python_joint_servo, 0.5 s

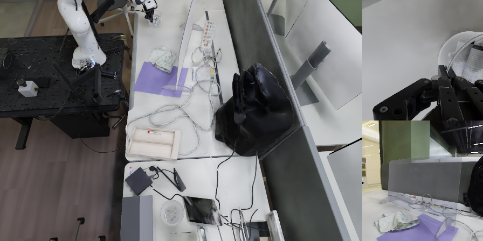R joints 29 25 13 -135 -15 166 78, 377 375 68, 6 10 -99, 40 91 11, 5. Camera 507 -1047 1150, 3 45 -89, 100 -7 0
arm.servo_j([0.510, 0.444, 0.224, -2.357, -0.259, 2.902, 1.366])
arm.gripper.move(0.005)

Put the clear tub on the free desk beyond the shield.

arm.servo_j([0.512, 0.444, 0.222, -2.360, -0.260, 2.905, 1.368])
arm.gripper.move(0.020)
